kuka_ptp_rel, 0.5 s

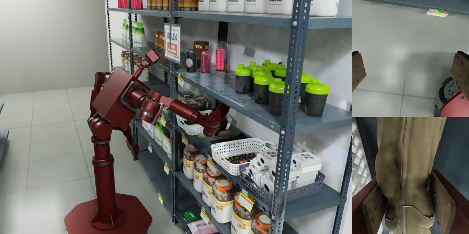R joints 8 45 53 -88 81 105 42, 643 -360 35, 2 32 -95, -16 -93 -31, 32. L joints 63 89 -75 -78 8 53 -19, 384 404 -416, 23 0 -97, 1 -100 0, 74. Base. Head -30 56. Camera -481 -1849 814, 46 82 -34, 87 -49 0

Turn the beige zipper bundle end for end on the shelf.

R: PTP_REL {A1 5.90, A2 8.70, A3 -7.98, A4 0.87, A5 -12.76, A6 7.52, A7 5.01}
R: GRIP(52.6)
SET_base({forward 0.0, left 0.0, turn_left 0.09})
